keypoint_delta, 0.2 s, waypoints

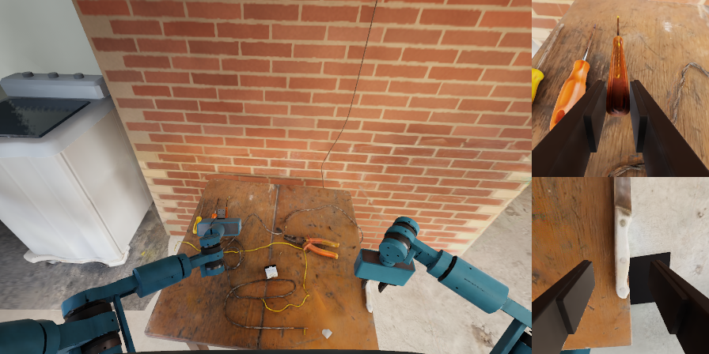R 339 790 384, 0 100 1, 98 0 -22, 45. L -163 791 647, -2 65 76, 100 0 3, 18. Base. Camera 847, 0 65 76, 100 0 0

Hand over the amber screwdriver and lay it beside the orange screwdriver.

R500501501496500503504500501 L500503500482501499519501500 B500500500
